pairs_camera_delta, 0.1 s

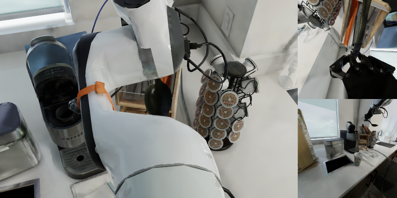R 12 -186 758, 10 -8 99, -99 10 11, 26. Camera 940, 1 -65 -76

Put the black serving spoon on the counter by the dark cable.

position x=+22 y=+53 z=-31 rotation rx=-0.7 ry=+0.3 rz=+2.1 grip=-25
